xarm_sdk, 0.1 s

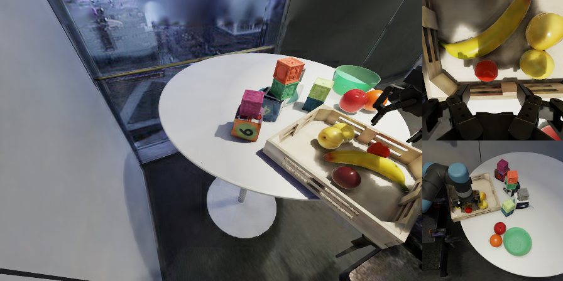R 377 -7 88, 0 0 -100, 99 17 0, 67. Camera 284 534 378, 63 -28 -73, -41 -91 -1
arm.set_servo_cartesian([377.3, -7.1, 88.3, -179.8, 0.0, 99.9])
arm.set_gripper_position(670)

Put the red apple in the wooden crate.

arm.set_servo_cartesian([449.5, -62.7, 121.1, -180.0, 0.3, 99.8])
arm.set_gripper_position(850)
